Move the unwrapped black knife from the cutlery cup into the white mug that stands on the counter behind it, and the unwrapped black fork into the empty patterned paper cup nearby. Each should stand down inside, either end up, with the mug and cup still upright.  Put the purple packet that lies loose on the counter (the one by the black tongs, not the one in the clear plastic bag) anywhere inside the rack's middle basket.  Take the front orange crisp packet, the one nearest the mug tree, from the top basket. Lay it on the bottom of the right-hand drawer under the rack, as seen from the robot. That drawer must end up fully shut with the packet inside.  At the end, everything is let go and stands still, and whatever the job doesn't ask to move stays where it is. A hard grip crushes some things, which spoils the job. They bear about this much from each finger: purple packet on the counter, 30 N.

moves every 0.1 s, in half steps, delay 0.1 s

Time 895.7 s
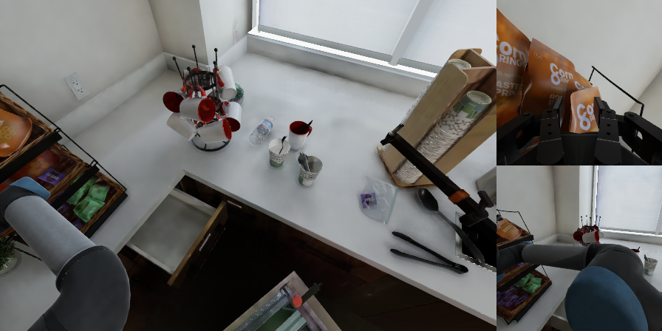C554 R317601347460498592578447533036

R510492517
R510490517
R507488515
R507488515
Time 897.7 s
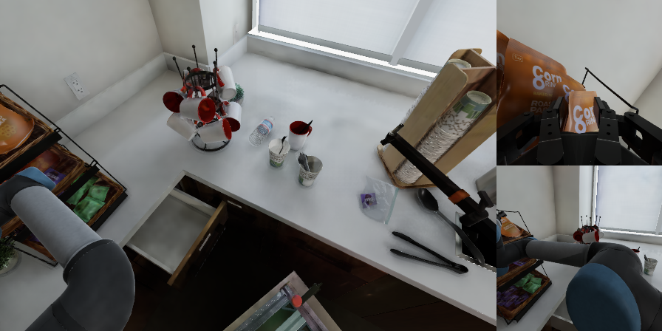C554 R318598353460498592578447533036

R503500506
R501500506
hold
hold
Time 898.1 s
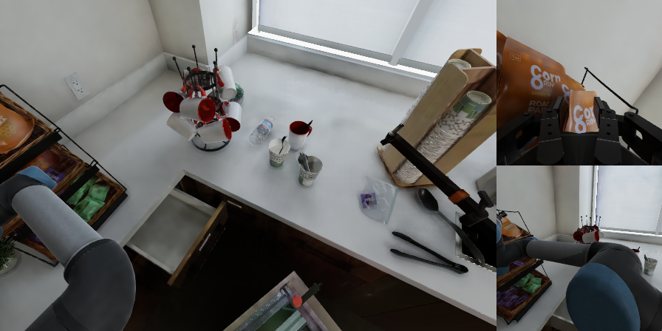C554 R318598354460498592578446533036

hold
hold
hold
hold
R500500498500500500464
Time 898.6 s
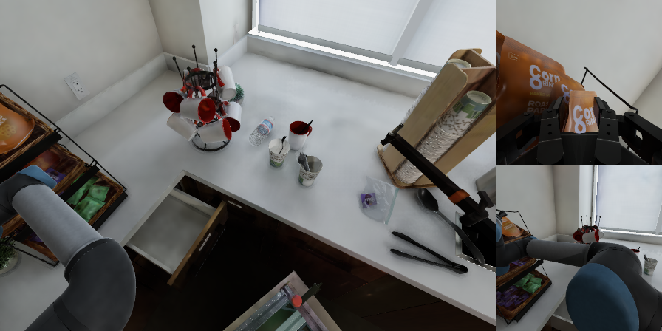C554 R318598354460498592578446533036

R500500498500500500464
R500500498500500500464
hold
R500500498500500500473
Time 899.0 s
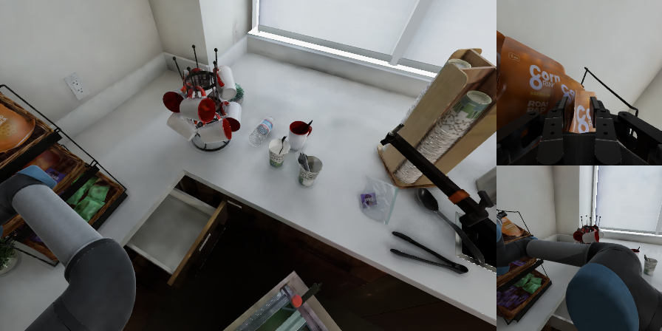C554 R318598354460498592578446533017

R500500498500500500484
R500502498500500500483
R500500498500500500483
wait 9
R506494497
R521482492
R543462482
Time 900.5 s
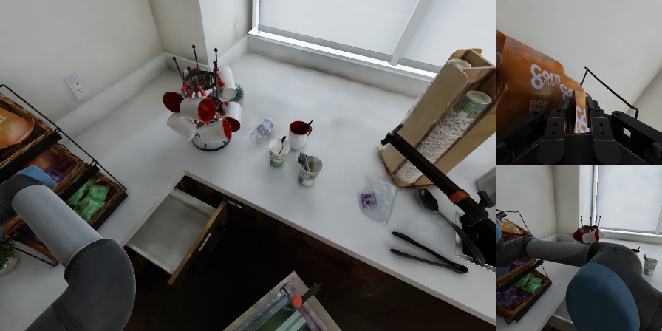C554 R319598354460499592578446533016

R571442467
R600426453
R625418438
R642420427
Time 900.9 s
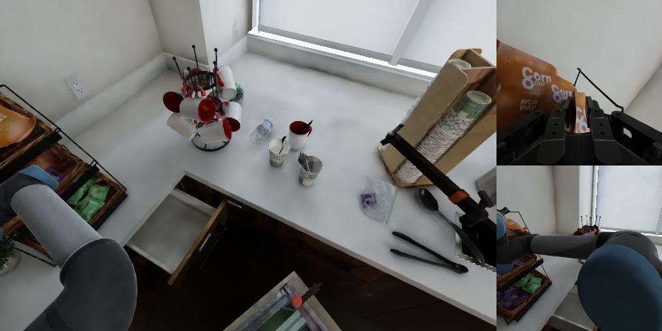C554 R327592349460499592577446533016

R647428422
R638442427
R611456439
R577472459
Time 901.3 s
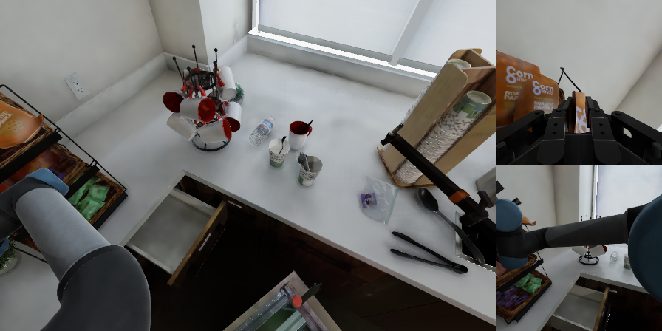C554 R343584340460499592577446533016

R548482475
R525488488
R514492495
R508492499
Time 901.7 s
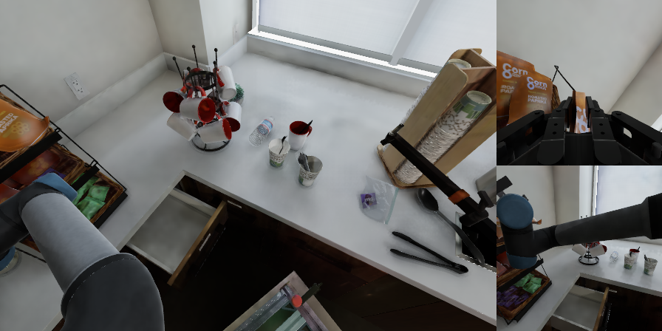C554 R349582337460499592577446533016

R504494502
R504494502
R502496502
hold
